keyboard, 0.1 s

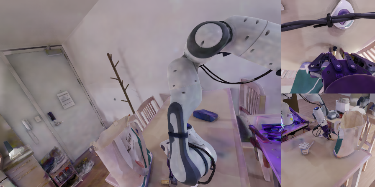R -70 600 444, -41 91 10, -25 -1 -97, 40. Camera 617, -9 23 97, 93 37 0

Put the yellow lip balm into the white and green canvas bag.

> x1
